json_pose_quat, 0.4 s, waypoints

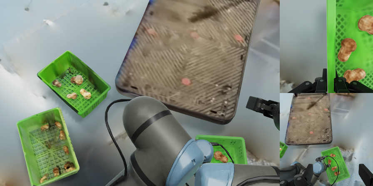R 379 -288 852, 51 1 -86, -1 -100 -1, 88. L 380 -222 156, 3 -11 -99, 30 -95 12, 13. Camera 2 -98 1484, 44 16 -88, 34 -94 0
{"right": {"position": [0.379, -0.288, 0.852], "rotation": [0.005, -0.965, 0.007, -0.263], "gripper": 0.088}, "left": {"position": [0.380, -0.222, 0.156], "rotation": [0.059, 0.987, 0.151, 0.006], "gripper": 0.013}}

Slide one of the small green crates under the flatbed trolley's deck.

{"left": {"position": [0.331, -0.145, 0.183], "rotation": [0.050, 0.896, 0.441, 0.024], "gripper": 0.000}}
